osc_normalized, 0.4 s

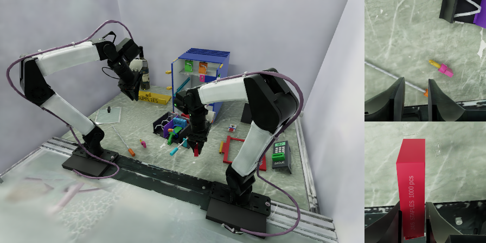R 117 -119 85, 25 -6 -97, -5 -100 5, 13. L 210 206 214, 49 -10 -86, -7 -99 8, 18. Camera -447 -266 627, 77 29 -58, 35 -94 0

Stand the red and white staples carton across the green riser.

[0.151, 0.161, 0.081, 0.003, 0.003, 0.461, 1.00, 0.000, 0.000, 0.000, 0.000, 0.000, 0.000, 0.57]
